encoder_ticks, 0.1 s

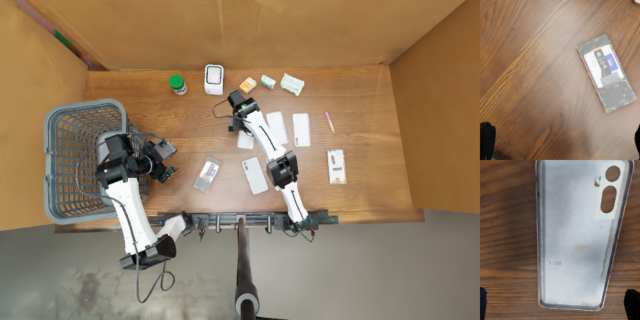R joints 29 142 133 -81 -1 32, 428 -12 78, 2 3 -100, -7 -100 -3, 94. L joints 22 78 81 -83 25 68, 257 274 253, 30 -33 -90, -77 -64 -2, 95. Camera 141 1 1019, 15 0 -99, 0 -100 0
2376,3669,3557,1131,2032,2415,94,2297,2938,2973,1104,2328,2819,95

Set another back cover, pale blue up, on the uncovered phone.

2369,3701,3563,1131,2042,2403,95,2297,2938,2973,1104,2328,2819,95
